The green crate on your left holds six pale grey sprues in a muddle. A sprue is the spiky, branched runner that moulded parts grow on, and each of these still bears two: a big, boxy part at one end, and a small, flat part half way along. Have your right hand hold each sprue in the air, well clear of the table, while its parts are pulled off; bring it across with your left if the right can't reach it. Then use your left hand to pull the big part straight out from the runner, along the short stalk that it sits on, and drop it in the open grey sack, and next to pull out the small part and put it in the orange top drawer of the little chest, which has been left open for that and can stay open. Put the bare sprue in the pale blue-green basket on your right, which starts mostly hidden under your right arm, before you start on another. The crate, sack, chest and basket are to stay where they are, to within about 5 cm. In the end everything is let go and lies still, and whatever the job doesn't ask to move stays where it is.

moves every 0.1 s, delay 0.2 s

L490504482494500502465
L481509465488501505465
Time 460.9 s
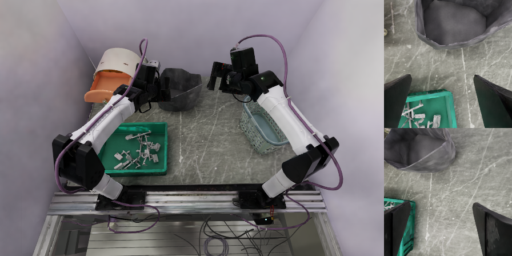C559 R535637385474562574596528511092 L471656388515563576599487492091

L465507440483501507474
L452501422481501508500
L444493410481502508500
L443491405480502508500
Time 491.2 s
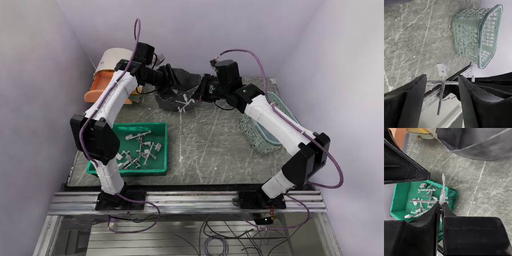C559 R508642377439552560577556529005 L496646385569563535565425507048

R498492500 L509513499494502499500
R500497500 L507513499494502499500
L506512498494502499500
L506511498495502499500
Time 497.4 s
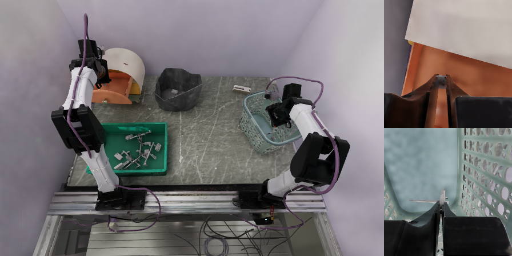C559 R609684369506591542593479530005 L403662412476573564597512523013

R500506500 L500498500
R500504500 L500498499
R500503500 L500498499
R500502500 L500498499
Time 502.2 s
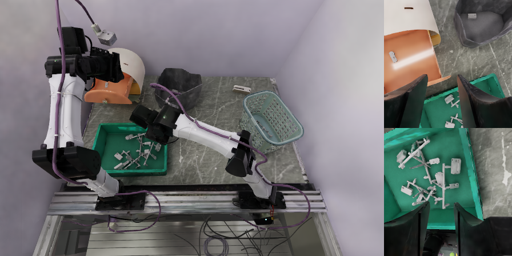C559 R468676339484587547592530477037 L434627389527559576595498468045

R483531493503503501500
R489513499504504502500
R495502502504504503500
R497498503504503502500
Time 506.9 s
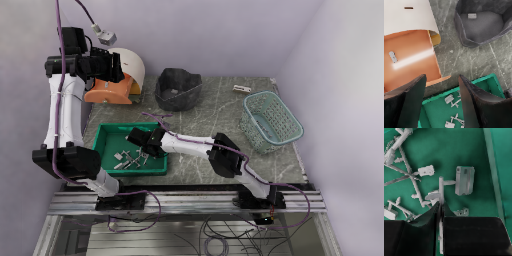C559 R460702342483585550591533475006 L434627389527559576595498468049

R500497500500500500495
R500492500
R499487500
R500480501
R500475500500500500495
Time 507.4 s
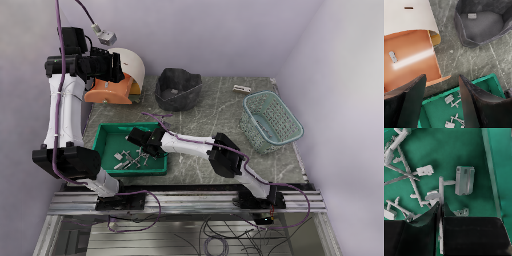C559 R460701341484585550591532475006 L434627389527559576595498468049

R503470500
R504465499500500499495
R501458503504496499495
R498451507508492499495
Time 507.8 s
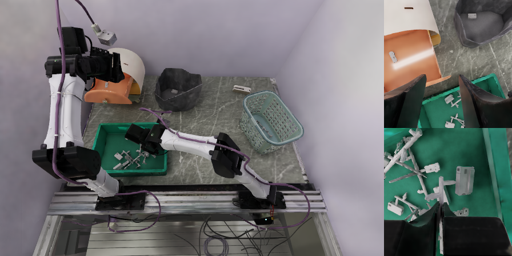C559 R460695342484585550591532475006 L434627389527559576595498468049

R490439517518482501495
R485431526528474501495
R489422531539465502495
R491405535547460506495
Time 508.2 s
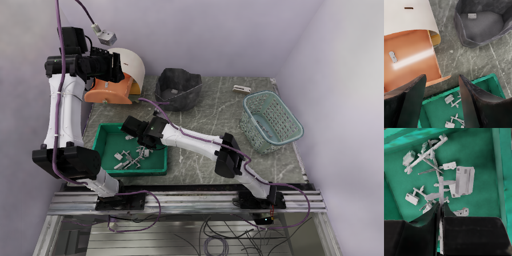C559 R458683343478582553593535485006 L434627389527559576595498468049

R509407535551456506495
R518408538554454509495
R531428536554452507495 L501499499
R536444530554450505495 L501497498500499499500
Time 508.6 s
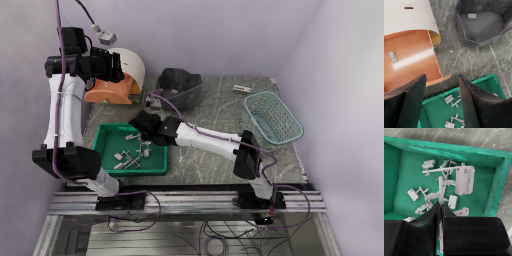C559 R461667349456563564590530532006 L434627389527559576595498468049

R539458526551451504495 L510501492494497494500
R541464523549453504495 L519505486488496489500
R536466522541462505495 L541509481478495480500
R532468520535470506495 L559511478472495473500
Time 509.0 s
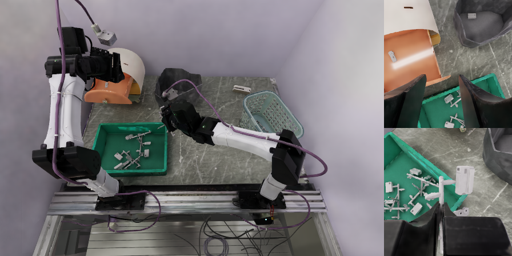C559 R479660359431541560568509573006 L435628388527560575595496469049

R517470511526479506495 L578513478466496466500
R508476504519486505495 L590516476462497462500
R499479497514490505495 L590518476461497463500
R497481495511492505495 L587518477462498466500
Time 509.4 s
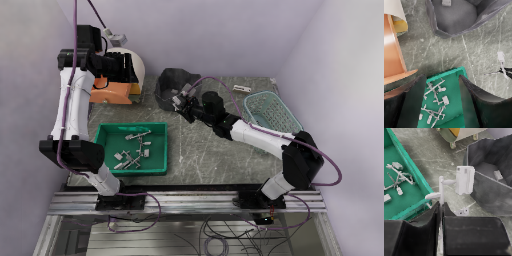C559 R492657369419528552552491585006 L451632385539569561592470475049

R497483495509494505495 L570516478467499473500
R498483496508495505495 L555514480473500479500
R498484496507496505495 L534508484481499486500
R499484497507497505495 L519503488488499491500
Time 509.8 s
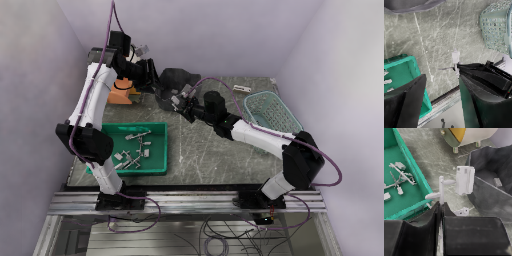C559 R492656368416526549547487587006 L475639380559572538580440490049

R499485498507498505495 L511497493493499494500
R499487500505498504495 L508496495496500495500
R499491501504499503495 L507496495497501496500
R499497501 L507497496497501496500
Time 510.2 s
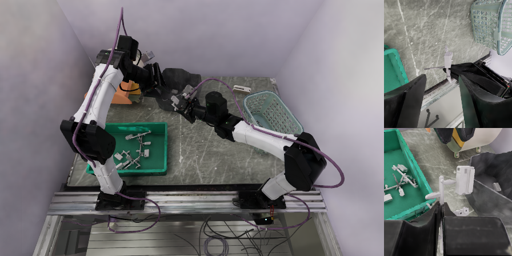C559 R491653367414520547545484588006 L480641378563571531576435498049

L506497496498501497500
R500502501 L504498497498501498500
R501503501 L503499498
R501503501
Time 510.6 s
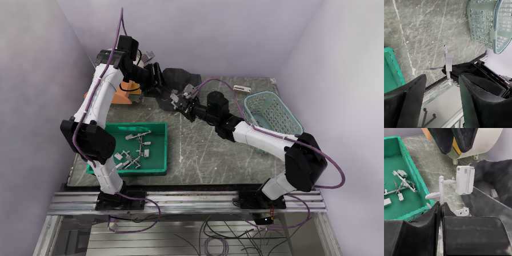C559 R491651367413517547544483588006 L481641377565570529574432499049

R500503500
R500503500
R500503500 L499498499
R500503500 L499498500
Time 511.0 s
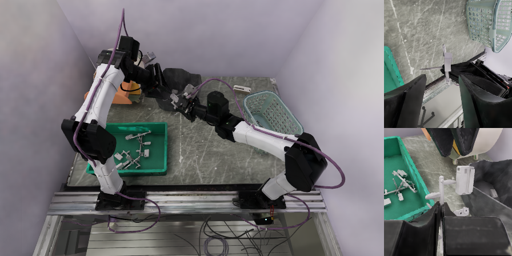C559 R491651367414517547544483588006 L482641377566570528573432499049

R500503500 L499498500
R500503500 L499498500
R500503500
R500503500
R500503500
R500502500
hold
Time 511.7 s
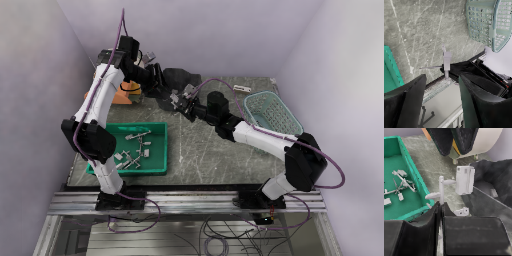C559 R491651367414518547544483588006 L482641377566570528573432499049

hold
hold
hold
L503498504502500500500
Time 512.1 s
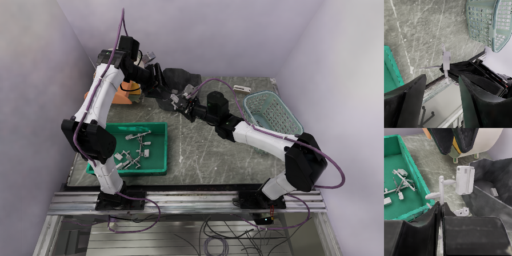C559 R491652367414518547544483588006 L482641377566570528573432499049

L506497507503500501500
L512501511503500501500
L517508513
L517518513
L515523514499498502500
L510523512499498502500
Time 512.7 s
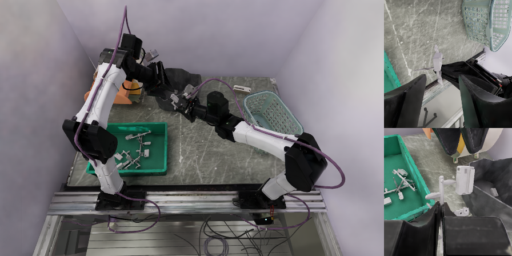C559 R491652367414518547544483588006 L485639377567569528573431496049

L507523510498498502500
L504521509498498502500
L502518508498498502500
L501515508499498502500
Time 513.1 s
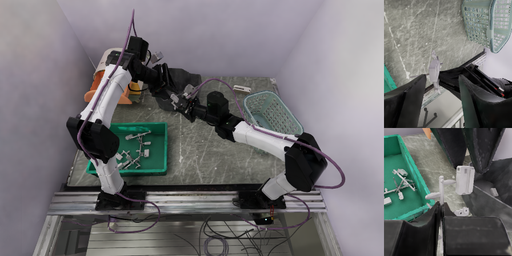C559 R491652367414518547544483588006 L489642378567569527573432496049

L501514508
L501514507499498502500
L501514507498498502500
L500513506
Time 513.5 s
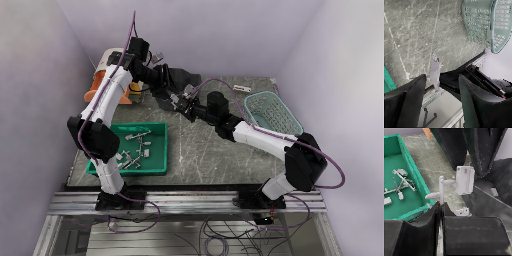C559 R491652367414518547544483588006 L489643379567569528573432496049

L500508505
L499503502
hold
L500498499
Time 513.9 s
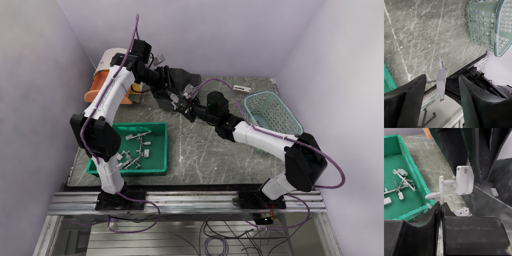C559 R491652367414518547544483588006 L489647380565571527574433498049

L500498499
L500498499
L500498499
L500498499
L500498499
L500498499
L500498499
L500498499
L500498499501500500460
L500498499501500500460
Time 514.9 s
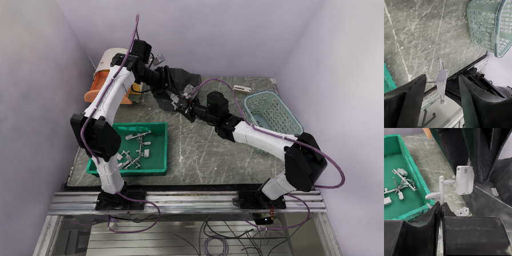C559 R491652367414518547544483588006 L489647381565571527574433498049

L500498499501500500462
L500497498501501499489
L500497498501501499490
L500497498501501499490
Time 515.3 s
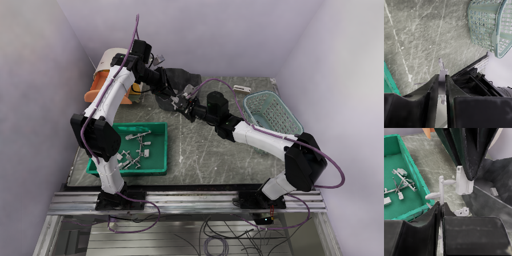C559 R491652367414518547545483588006 L489647381564571528574433499011

L500497498
L501494501
L501492504502501499490
L501493509
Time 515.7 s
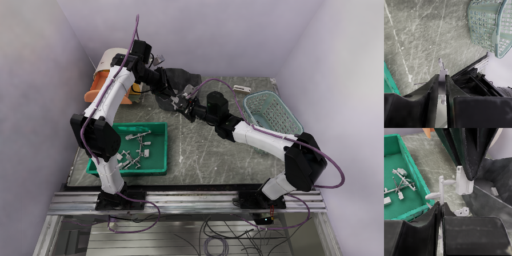C559 R491652367414519547545483588006 L489647381564571528574433498011

L502493513
R500500499500499499495 L502497520
R499503497500498497495 L501503527501501501490
R499504493504492493495 L497510542508500505490
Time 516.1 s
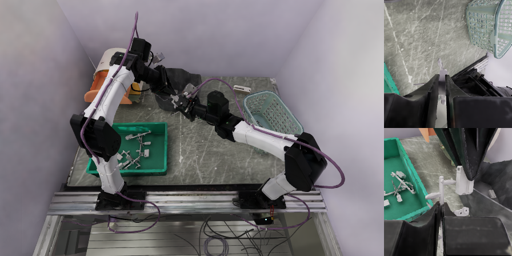C559 R491650368414516549546482587006 L489645382565571529574433497011

R499502490509486490495 L492514555515500510490
R500500487518475484495 L482520578529498520490
R501497482524465479495 L472527601542497529490
R508490487531461477495 L466532613550494536490
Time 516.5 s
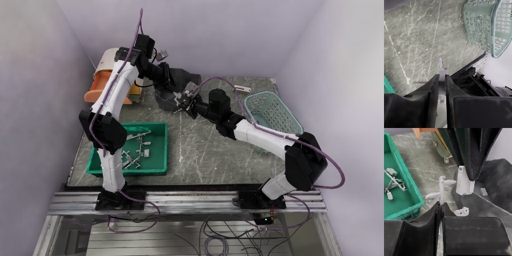C559 R494651371415518549544476586006 L492645387566570527574433493011

R518482499536463477495 L469529609551494537490
R521480507534468480495 L478534594545495535490
R517483506530472482495 L487542580539496532490
R510495502520479486495 L499551558526499526490
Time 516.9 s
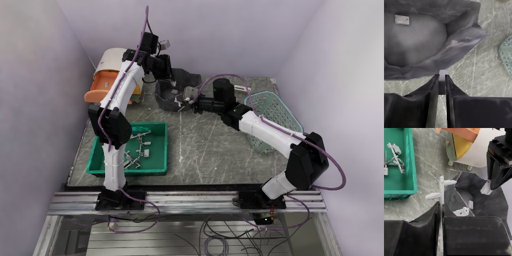C559 R497645370408527528510446584006 L485653412545568558589464474011

R507505500512485490495 L505555542517500521490
R504511497505490493495 L502538531511499514490
R502508496502493496495 L497522523508498509490
R500503496501496499495 L494508518507497505490
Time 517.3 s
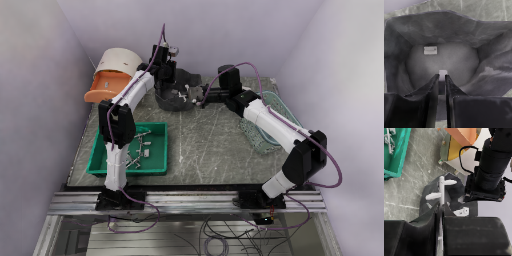C559 R500642373408534518487429570006 L486669425531563572594492466011

R500499497500497500495 L494504515505497504490
R499498497 L495508512503498503490
R499498497 L495509510502498503490
R499497498 L496509509501498503490
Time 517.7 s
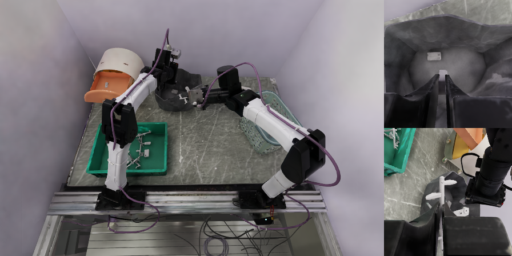C559 R501643373408536516485429569006 L486669427529560574594496466011

R500498499 L496508507
L497505504
L499497502
L500491502
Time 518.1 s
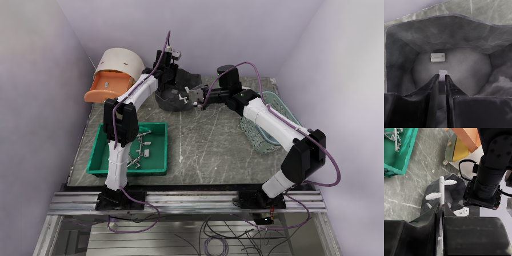C559 R501642372407535514484429569006 L485674429526561575595499468011

L501490501
L500493500
L500498498
L500499498
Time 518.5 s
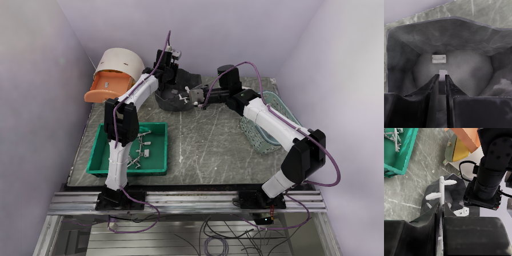C559 R501642372407535514484429569006 L485672430526560576595499468011

L500500498
L500499498
L500499498
L500499498
L500500498
L499499498
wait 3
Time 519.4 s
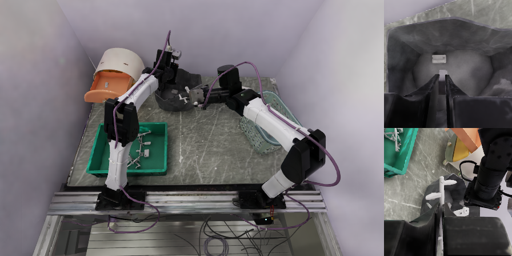C559 R501642372407535514484429569006 L485672430526560576595499468011

hold
hold
L500498499501500500532
L500498499501500500532
L500498499501500500529
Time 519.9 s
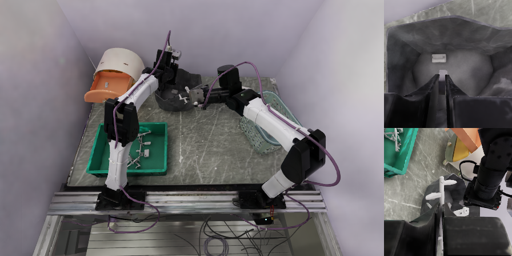C559 R501642372407535514484429569006 L485672430526560575595499468012

hold
hold
hold
L500498501
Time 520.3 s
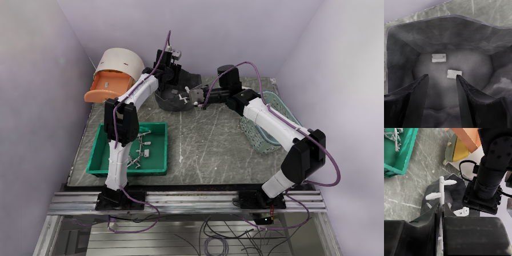C559 R501642372407535514484429569006 L485672429526561575595499468042

L503492492496500495500
L506486482492501492500
L511474462483501482500
L517462446476502473500
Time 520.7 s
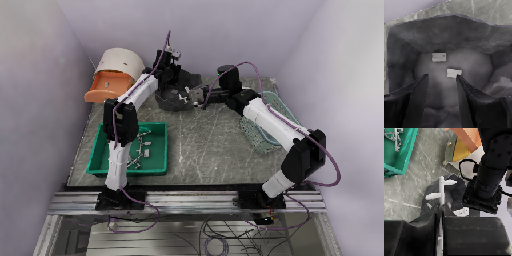C559 R501642372407535514484429569006 L485672428526561574595498468042

L518450437473501465500
L515444435471500461500
L511451438471500462500
L512461442470500465500
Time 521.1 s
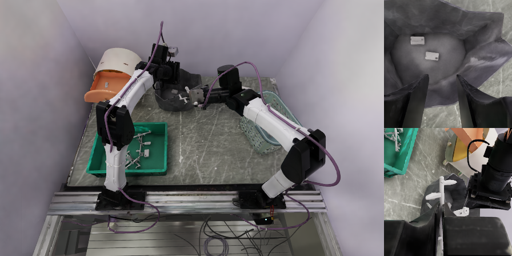C559 R501642372407535514484429569006 L489658414543565563590469470042

L514471445470502467500
L516478446469503468500
L516481448470503469500
L515479451471502469500
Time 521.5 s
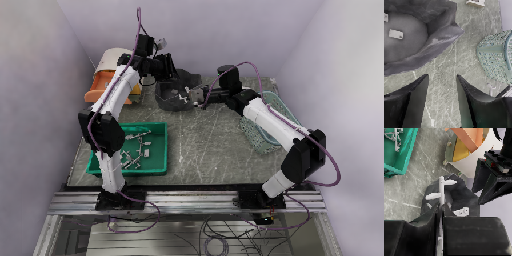C559 R501642372407535514484429569006 L490645402560560554578441479042

L518482459475501472500
L520484467479501475500
L525495482485501482500
L528505494489502487500
